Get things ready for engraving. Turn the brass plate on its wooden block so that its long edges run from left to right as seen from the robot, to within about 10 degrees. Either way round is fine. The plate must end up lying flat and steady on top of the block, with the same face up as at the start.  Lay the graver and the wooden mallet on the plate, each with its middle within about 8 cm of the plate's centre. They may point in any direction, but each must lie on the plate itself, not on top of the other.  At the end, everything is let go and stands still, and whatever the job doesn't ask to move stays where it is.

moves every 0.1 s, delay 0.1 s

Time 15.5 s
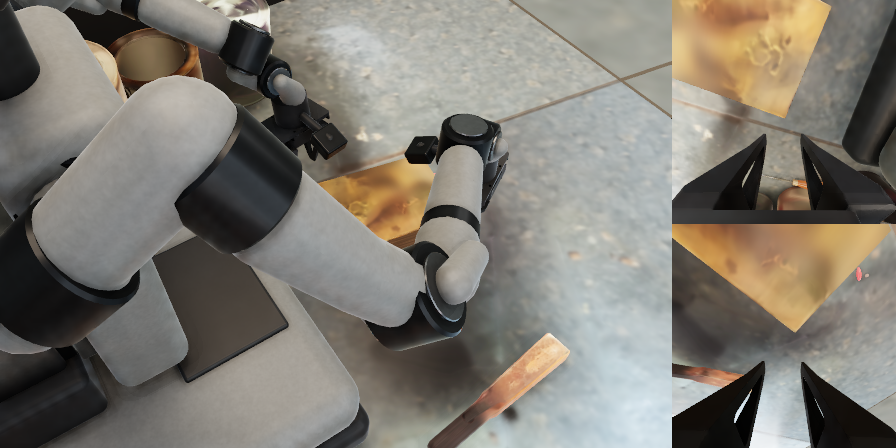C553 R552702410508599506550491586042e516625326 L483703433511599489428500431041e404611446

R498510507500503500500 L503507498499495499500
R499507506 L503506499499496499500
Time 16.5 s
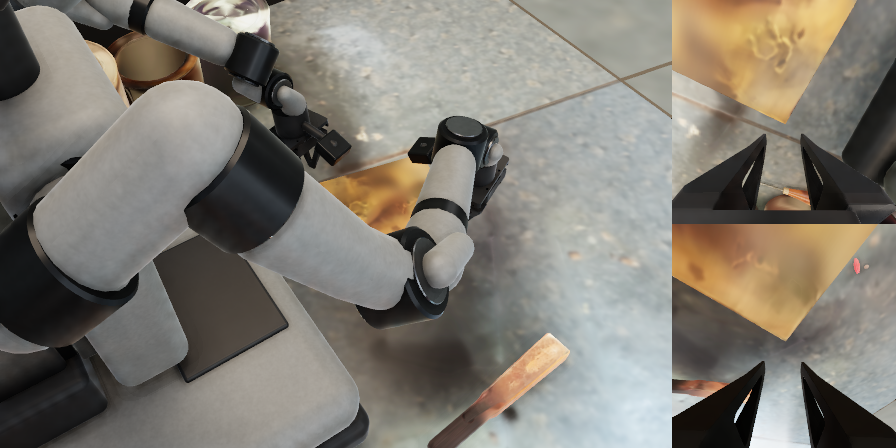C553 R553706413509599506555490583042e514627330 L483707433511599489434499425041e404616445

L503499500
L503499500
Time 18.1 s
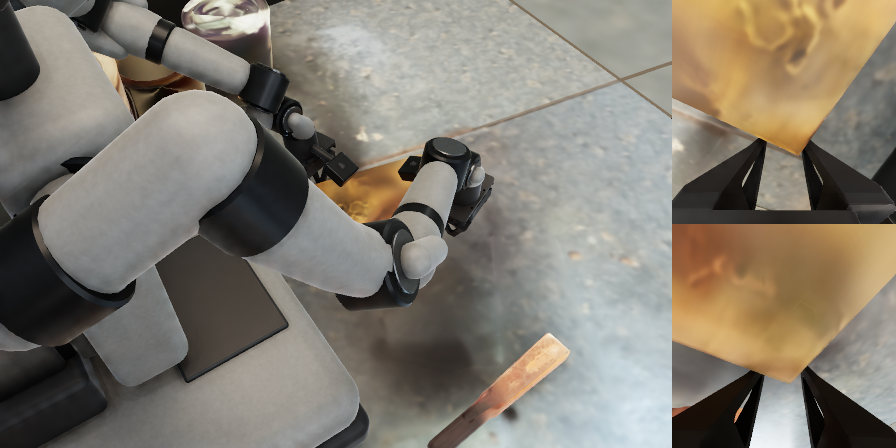C553 R550719414509599508561488578042e509633335 L487721435512599489431500428042e409625441

R490505477501512505500 L511498516503516499500
R487505475501513506500 L512497520504517499500
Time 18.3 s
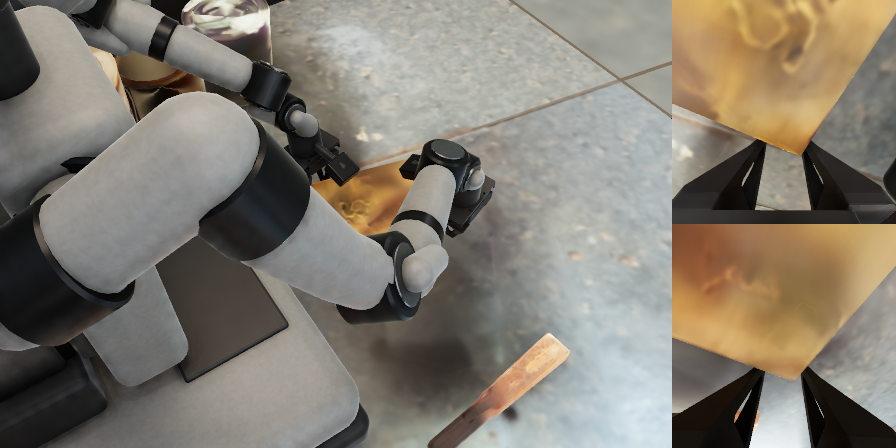C553 R549719412508599509566488574042e509634332 L489722438511599490426501433042e411624442

R485506475501513506500 L513497519504517499500
R482506477502513506500 L514498516504517499500
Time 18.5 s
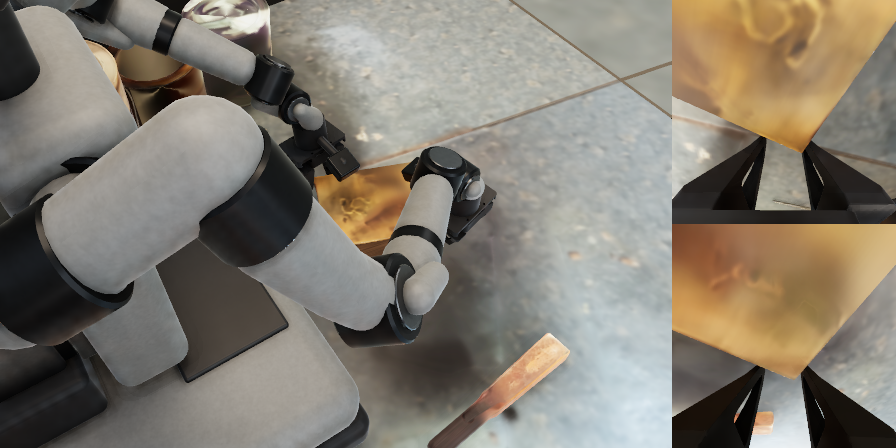C553 R547719408506599510574489567042e509636327 L491721443511599491419504442042e412622442

R480507478502513506500 L515498514504517500500
R479507479502512507500 L516498512504518500500
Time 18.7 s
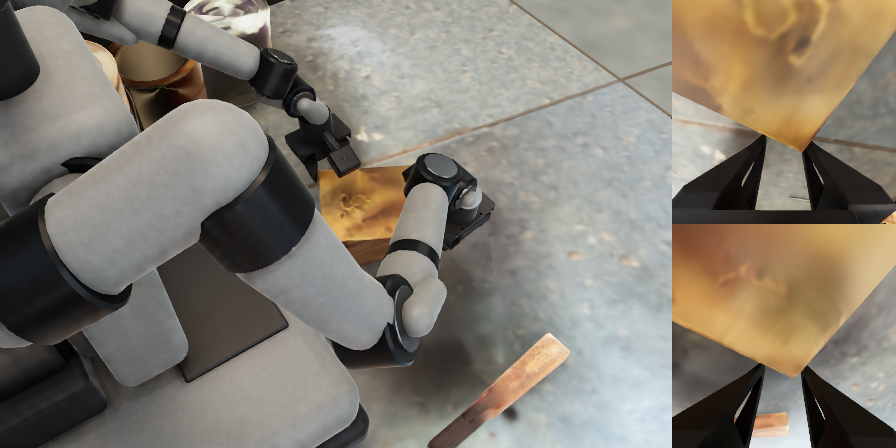C553 R544719403504599513581490557042e508639321 L494721447509599494411506454042e415621443

R477507480502512507500 L518498510504518499500
R476507481502513506500 L520498508504518499500
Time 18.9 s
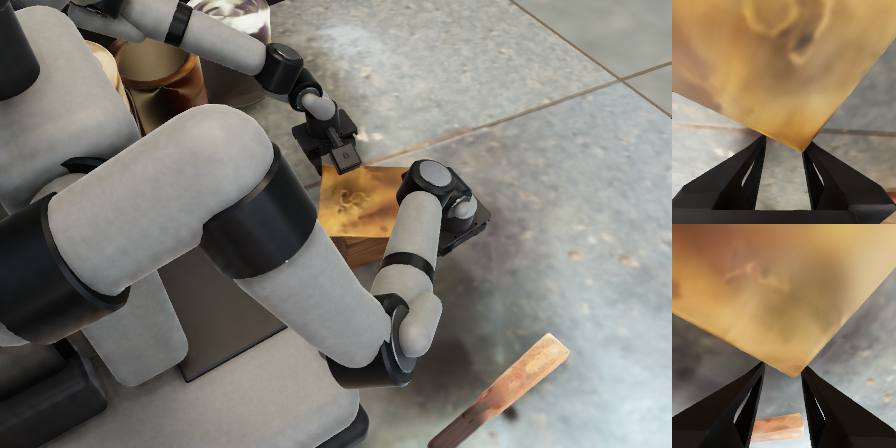C553 R542719401502599514585490551042e507640318 L496722450509599495408507462042e417621443

R475507483502513506500 L521498507504517499500
R473507484503513506500 L523497507504517499500
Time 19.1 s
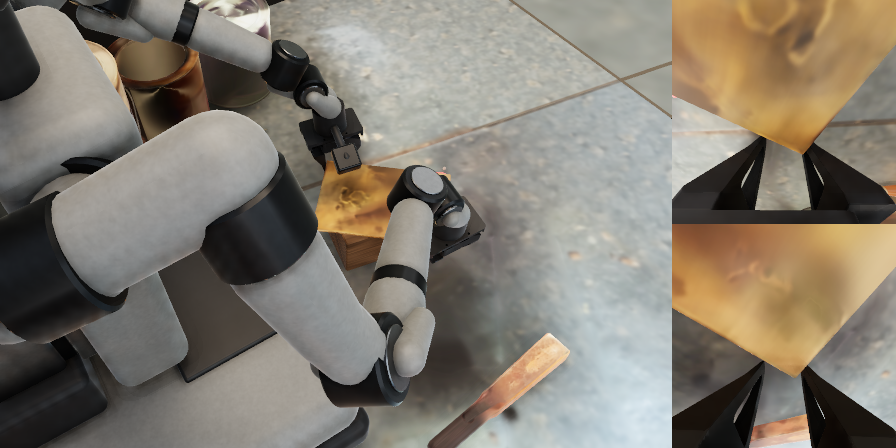C553 R538719398502599517591491540042e504643314 L500722453509600498403508476042e421622442

R472507485503513506500 L524497505504518499500
R471507487503513506500 L525497503505518499500
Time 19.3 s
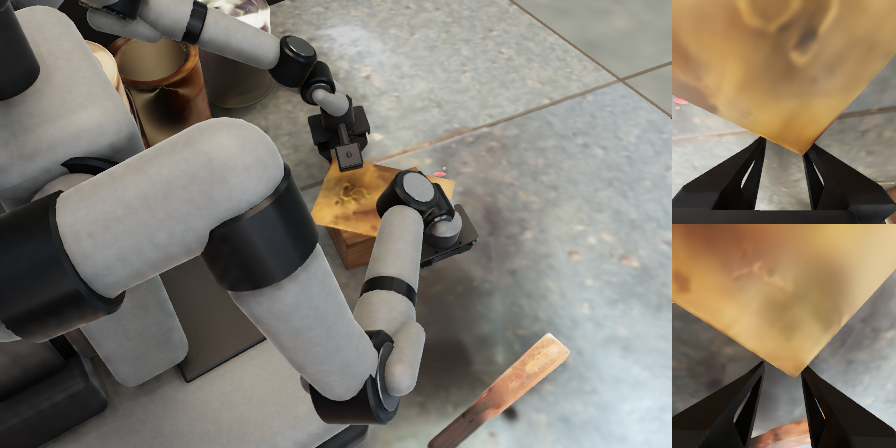C553 R535719396503598520595491530043e502646311 L503722455509600501401509488042e425622441

R470506488502513507500 L525497502505517498500
R469506489502513506500 L526498500504517498500
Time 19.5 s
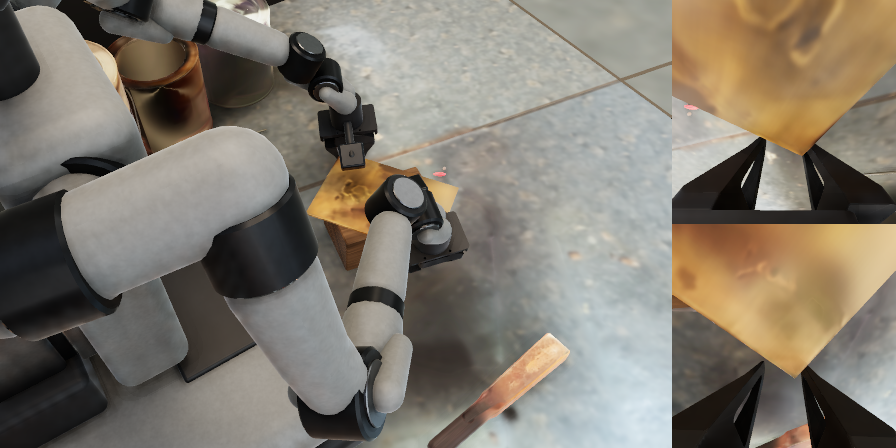C553 R532719394502598521597493523043e499648309 L506722457509600503400509496042e428622441

R468506491503513506500 L527498498504518498500
R467506493503512506500 L528497496505518498500
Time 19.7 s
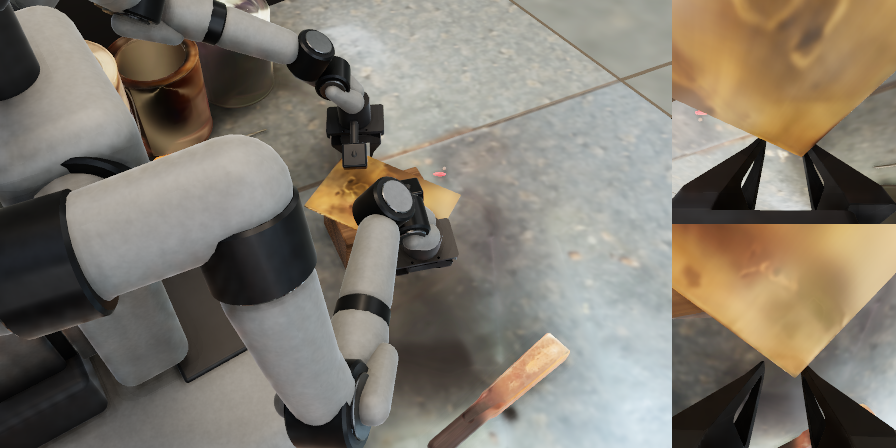C553 R528719393503597523599493513043e495651307 L510722458510599506401509508042e432623439

R467506495503512506500 L528497494505517498500
R470504498503511505500 L526498493504516498500
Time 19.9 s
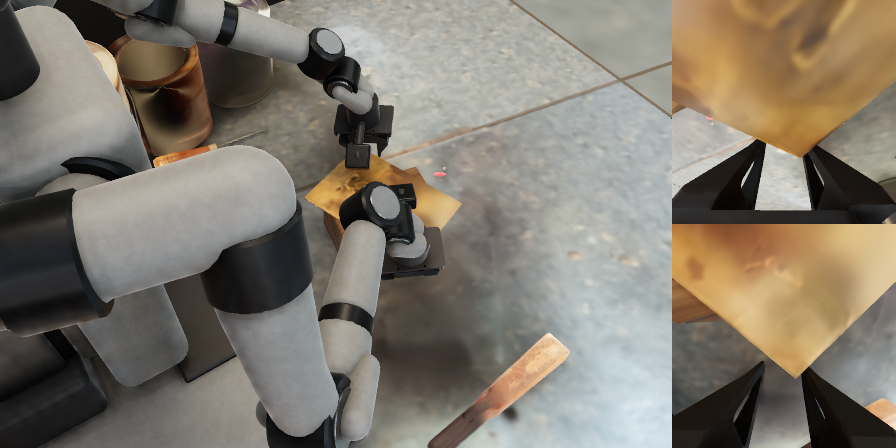C553 R522720390504597524600496501043e489655306 L516722459512599509403509521042e437623437

R472502502504510504500 L524498491503515498500
R480499500503505503500 L516497494501509499500
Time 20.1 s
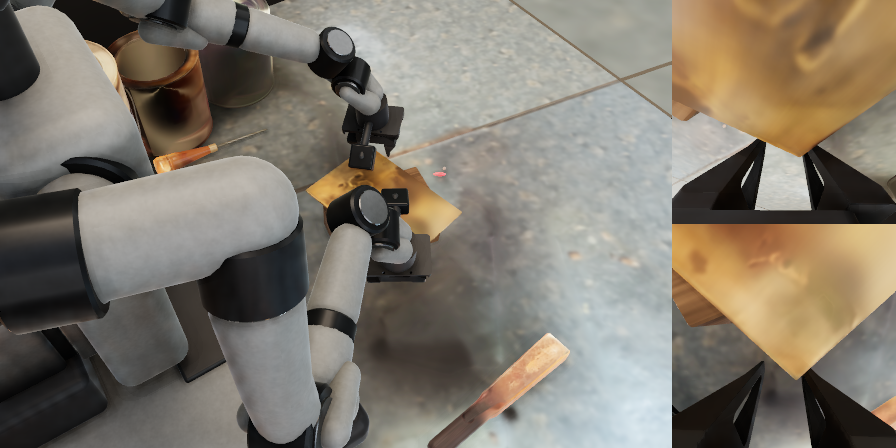C553 R518721390504597526600497495043e485657305 L519721460513599511405509529042e441623436

R486497497 L511494497499504499500
R492480491 L508480504
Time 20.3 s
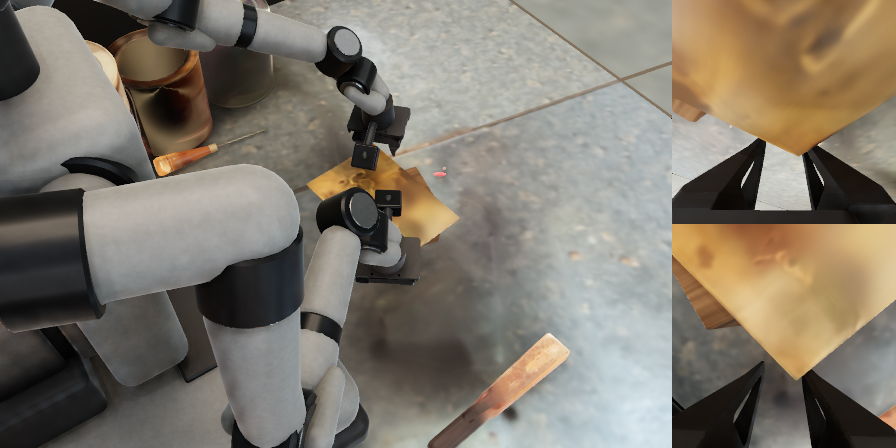C553 R517720390503596527600498494043e484658304 L520721459513599511405509530042e442622436

R492466486 L509465510
R493455486499491499500 L509449512500510502500
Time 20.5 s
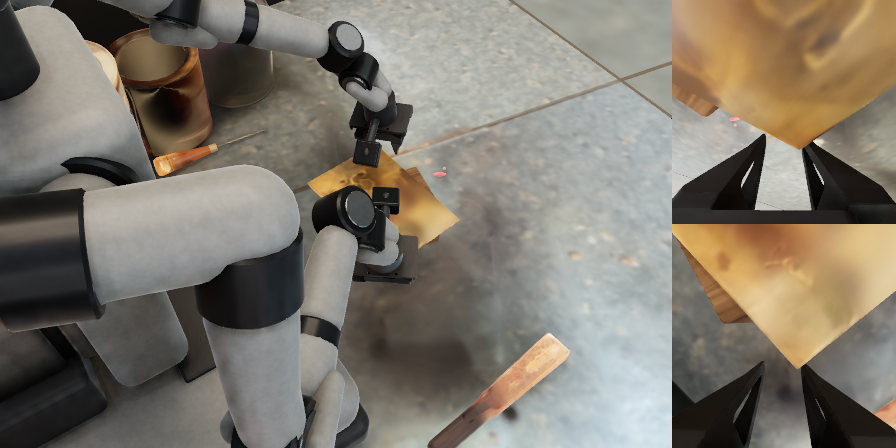C553 R514712387502596527600499496043e487655300 L523713460514599508406511533042e442618437

R497449488498483497500 L503444514501517505500
R502467493499488498500 L500464510501511503500
